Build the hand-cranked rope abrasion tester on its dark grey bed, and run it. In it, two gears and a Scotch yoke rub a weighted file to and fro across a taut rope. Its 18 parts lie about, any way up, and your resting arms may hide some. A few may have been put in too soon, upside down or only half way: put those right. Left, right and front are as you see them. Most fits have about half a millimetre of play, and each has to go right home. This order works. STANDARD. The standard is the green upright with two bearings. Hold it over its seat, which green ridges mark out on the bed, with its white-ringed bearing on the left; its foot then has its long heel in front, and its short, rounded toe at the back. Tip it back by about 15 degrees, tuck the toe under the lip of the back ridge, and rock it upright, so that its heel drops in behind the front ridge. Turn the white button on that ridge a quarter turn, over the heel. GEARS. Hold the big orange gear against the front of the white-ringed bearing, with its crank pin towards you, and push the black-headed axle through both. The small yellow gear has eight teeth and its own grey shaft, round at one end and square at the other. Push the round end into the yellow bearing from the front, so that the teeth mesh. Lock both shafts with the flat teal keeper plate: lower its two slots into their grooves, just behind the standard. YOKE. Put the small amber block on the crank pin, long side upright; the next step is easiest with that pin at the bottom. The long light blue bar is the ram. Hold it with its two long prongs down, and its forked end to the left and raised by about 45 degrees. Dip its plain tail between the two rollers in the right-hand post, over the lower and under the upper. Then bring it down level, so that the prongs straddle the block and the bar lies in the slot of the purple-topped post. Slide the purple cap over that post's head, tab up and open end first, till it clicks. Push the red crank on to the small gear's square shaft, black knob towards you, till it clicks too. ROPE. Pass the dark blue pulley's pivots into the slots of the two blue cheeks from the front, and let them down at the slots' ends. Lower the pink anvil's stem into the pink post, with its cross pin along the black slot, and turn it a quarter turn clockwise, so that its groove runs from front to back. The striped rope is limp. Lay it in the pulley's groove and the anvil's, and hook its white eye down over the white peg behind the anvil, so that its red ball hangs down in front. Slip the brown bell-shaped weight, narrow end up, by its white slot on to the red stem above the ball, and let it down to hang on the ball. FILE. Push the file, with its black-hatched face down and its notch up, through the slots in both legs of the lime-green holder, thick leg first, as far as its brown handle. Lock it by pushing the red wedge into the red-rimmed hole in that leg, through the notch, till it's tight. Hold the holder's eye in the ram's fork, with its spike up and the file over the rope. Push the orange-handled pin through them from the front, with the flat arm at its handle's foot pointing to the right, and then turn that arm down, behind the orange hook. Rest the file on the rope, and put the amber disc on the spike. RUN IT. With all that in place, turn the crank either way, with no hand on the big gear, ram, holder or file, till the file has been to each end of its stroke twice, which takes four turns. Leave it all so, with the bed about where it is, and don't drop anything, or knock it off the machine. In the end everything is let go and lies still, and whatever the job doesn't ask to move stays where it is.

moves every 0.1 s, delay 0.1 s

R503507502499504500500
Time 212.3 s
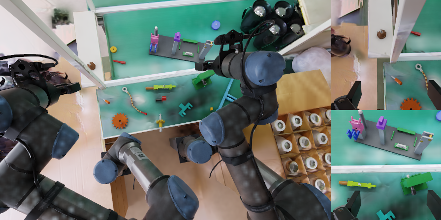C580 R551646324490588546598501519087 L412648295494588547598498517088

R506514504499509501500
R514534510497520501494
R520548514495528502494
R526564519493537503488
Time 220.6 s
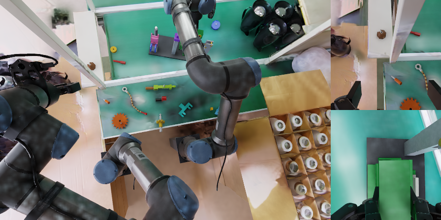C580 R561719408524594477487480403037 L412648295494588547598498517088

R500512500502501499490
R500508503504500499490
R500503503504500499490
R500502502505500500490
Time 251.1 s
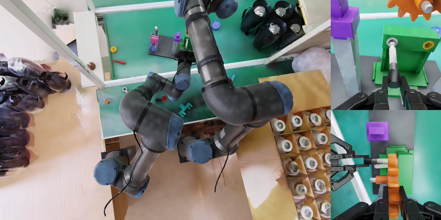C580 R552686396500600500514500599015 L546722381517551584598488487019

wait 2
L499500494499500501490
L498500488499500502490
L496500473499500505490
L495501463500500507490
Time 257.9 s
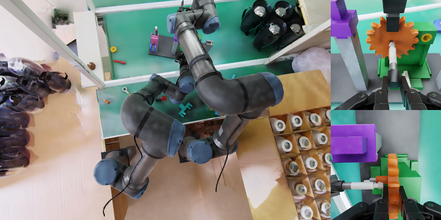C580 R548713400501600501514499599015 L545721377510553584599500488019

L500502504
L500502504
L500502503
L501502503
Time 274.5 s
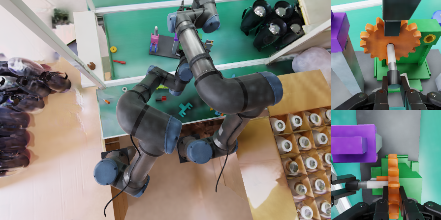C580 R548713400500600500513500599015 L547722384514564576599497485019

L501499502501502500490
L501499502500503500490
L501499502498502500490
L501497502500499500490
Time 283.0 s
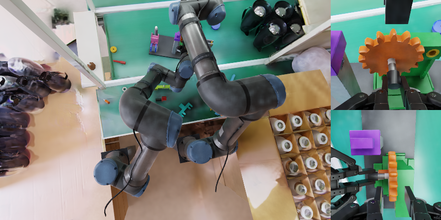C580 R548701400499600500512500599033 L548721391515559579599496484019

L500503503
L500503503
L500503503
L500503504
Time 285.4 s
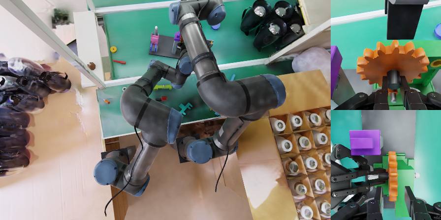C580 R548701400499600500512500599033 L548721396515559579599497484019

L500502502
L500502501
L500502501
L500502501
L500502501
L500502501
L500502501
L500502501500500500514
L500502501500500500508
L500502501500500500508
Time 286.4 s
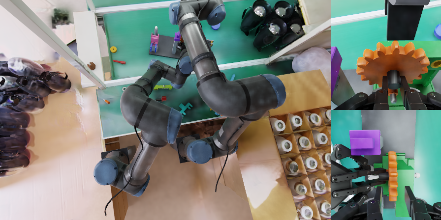C580 R548701400499600500512500599033 L548721397515559579599496484025

L499503501
L499502501
hold
hold
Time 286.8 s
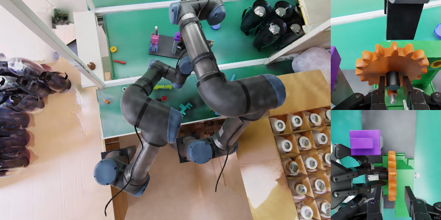C580 R548701400499600500512500599033 L548721397515559579599497484026

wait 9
R500492500
R500484500
R503466497
R505454494
R516446479
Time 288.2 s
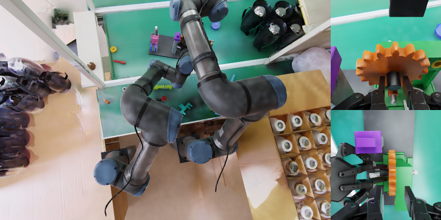C580 R549691399499600500512500599033 L548721397515559579599497484026

R524447467
R536453451
R541458445
R545465438
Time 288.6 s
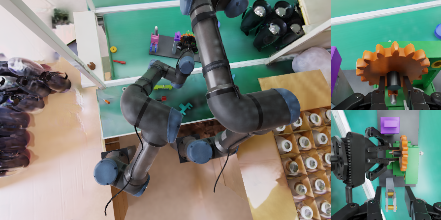C580 R560673385499600500512500599033 L548721397515559579599497484026

R546468438
R545472438 L499496494
R544474440 L498492488
R536478449 L495483471499500501500
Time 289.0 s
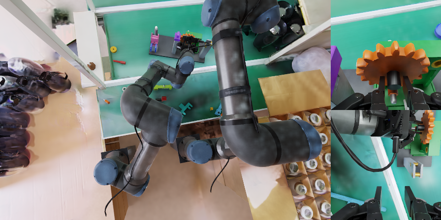C580 R577662363499600500512500599033 L548721395515559579599497484026

R531482458 L493476460498500501500
R520488473 L488482442493498504500
R514492481 L485493435488497506500
R505497492 L482502425484496508500
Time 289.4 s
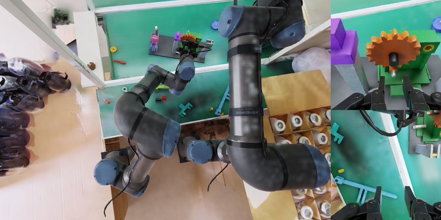C580 R585657351499600500512500599033 L544716377511566574599500486026

R503499496 L481503424482497509500
L480504421482496509506
L481504421482496509506
L480505421482496509508
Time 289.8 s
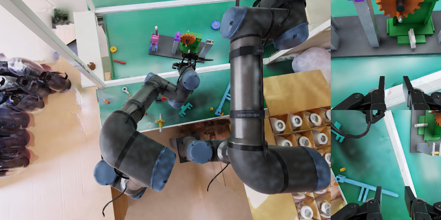C580 R586656350499600500512500599033 L537718350499582557599508490032

L480504421481496509500
L480504421481496509500
L480504421482496509500
L480504422482497509505
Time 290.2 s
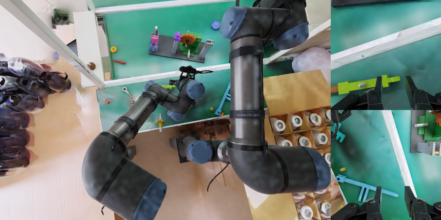C580 R586656350499600500512500599033 L530720321487593535598517492034

L480504422482496509505
L480504421482496509507
L480505420482496509500
L481505424482497509500
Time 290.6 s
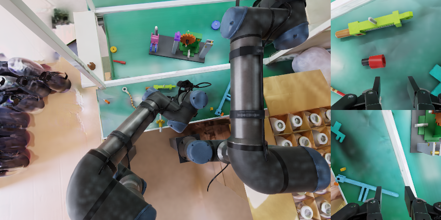C580 R586656350499600500512500599033 L522722293474596512596527492041

L482504428483497508500
L485503440486497507500
L487502450489497505500
L492502467493498504500
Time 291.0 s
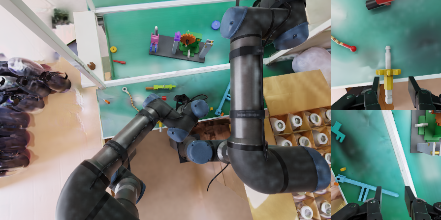C580 R586656350499600500512500599033 L517723270466594493594533490041

L494501477495499502500
L498500489
L499500495
hold
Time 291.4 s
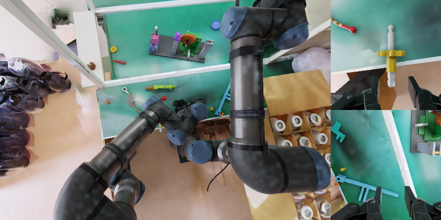C580 R586656350499600500512500599033 L516724265464593488593535489041

hold
L498506498
L495513498
L489527496
L485536496
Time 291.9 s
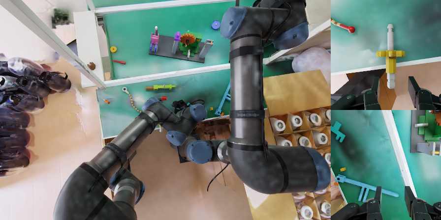C580 R586656350499600500512500599033 L515727264464593489593534489041

L486534495
L489527497
L493516498
L494512499
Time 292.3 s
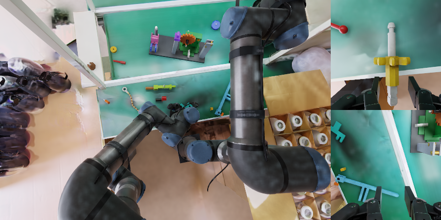C580 R586656350499600500512500599033 L510738263464593489593534489041

L497505499
L498503500
L500501500499501500460
L500500500499501500460
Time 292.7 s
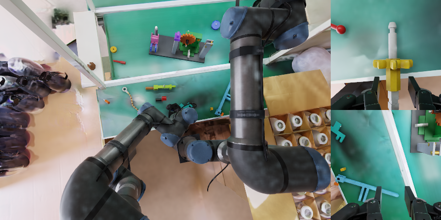C580 R586656350499600500512500599033 L509740262464593488593534489041

L500500500500500500460
L500499500500500500476
L500500500500500500481
L500500500500501500481
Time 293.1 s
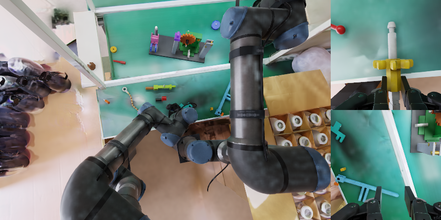C580 R586656350499600500512500599033 L509740262464593488593535488020

L500500500500500500481
hold
hold
hold
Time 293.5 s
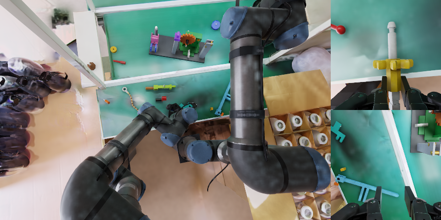C580 R586656350499600500512500599033 L509740262464593488593535488020

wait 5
L500492500
L500484500
L503472504501500499490
L506468508501500497490
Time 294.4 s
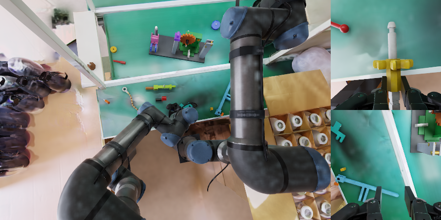C580 R586656350499600500512500599033 L509735262464593488593534488020

L516473523502501492490
L523483536503502487490
L534491554505503482490
L539493563506503479490
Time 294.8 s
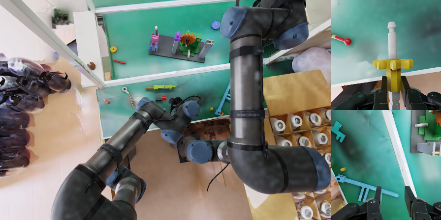C580 R586656350499600500512500599033 L517727274478597493597521487020

L542494571506502480490
L540494573506501482490
L538495574506499485490
L536495575506498485490
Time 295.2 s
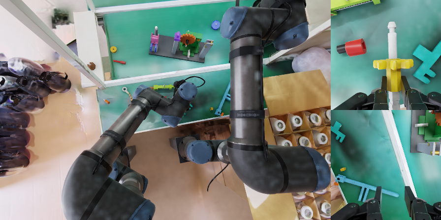C580 R586656350499600500512500599033 L531725300501600501599499486020

L535495575505498486490
L534495575505498487490
L534495575505498487490
L534495575506498487490
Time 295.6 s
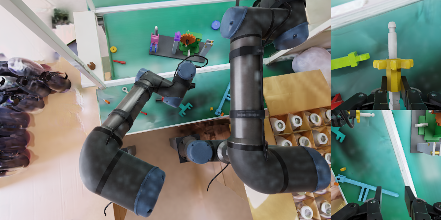C580 R586656350499600500512500599033 L544723327518598508598483488020

L534495576506498486490
L535495575506498487490
L533496573505498487490
L532496570505498488490
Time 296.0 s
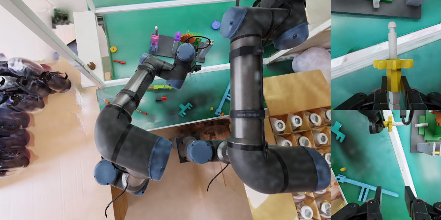C580 R586656350499600500512500599033 L556720355534593516594468489020

L525497559504498490490
L521497549503499492490
L510499532501499495490
L503500523
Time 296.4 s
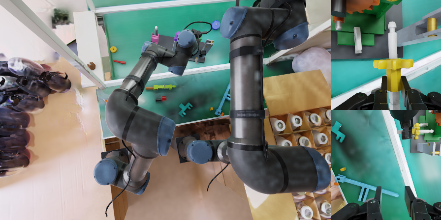C580 R586656350499600500512500599033 L564719374544587521590458488020

L498502510
L499502505
L500502500
hold
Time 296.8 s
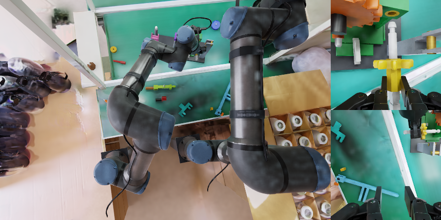C580 R586656350499600500512500599033 L564719376544587521590457489020

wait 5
L500500501500501501490
L500500502
L500501503
L501501502
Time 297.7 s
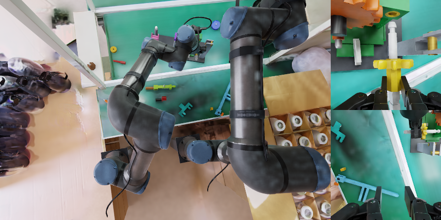C580 R586656350499600500512500599033 L564719377543588520590458488020

L501501503500501501490
L501500503
L500500503
L501500502500500501490
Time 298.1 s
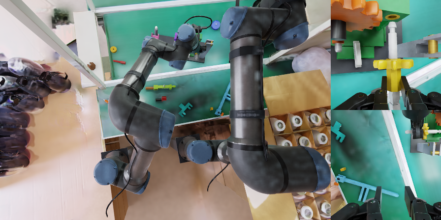C580 R586656350499600500512500599033 L564719378543588520590459488020

L501500502
L501500502
L501501502
L501500502500501501490
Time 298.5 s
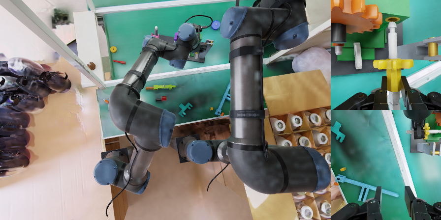C580 R586656350499600500512500599033 L564719378542588520591460488020

L500500502
L500500502
L501501502
L501500502
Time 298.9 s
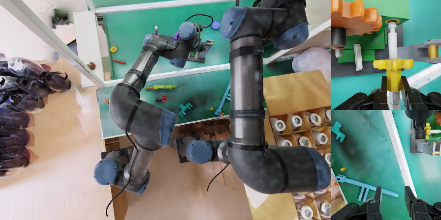C580 R586656350499600500512500599033 L564719379542589520591460487020

L501500502
L500500502
L500500503
hold
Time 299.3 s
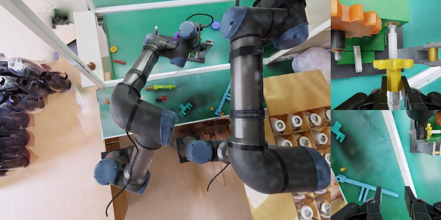C580 R586656350499600500512500599033 L564719380542589520591460487020

L500500502
L500500502
L500500502
L500500502
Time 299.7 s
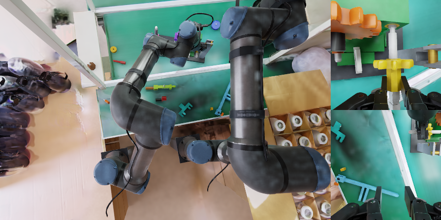C580 R586656350499600500512500599033 L564719381542589520591460487020

L500500502
L500500502
hold
hold
